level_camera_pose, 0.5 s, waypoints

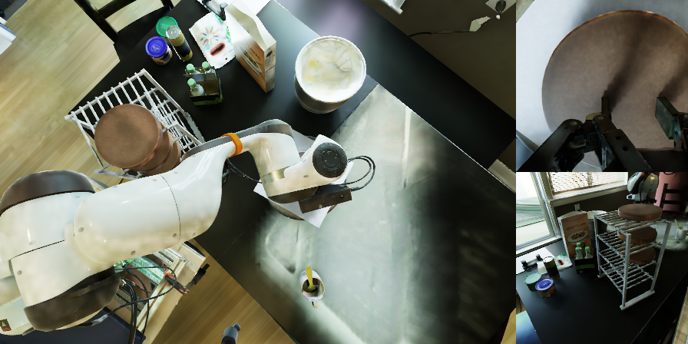R 116 806 76, 0 100 0, -96 0 -28, 48. Camera 968, -4 99 11, 100 4 0
R529701269500600500404500472048

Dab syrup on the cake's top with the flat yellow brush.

R528684264501600494404499472049
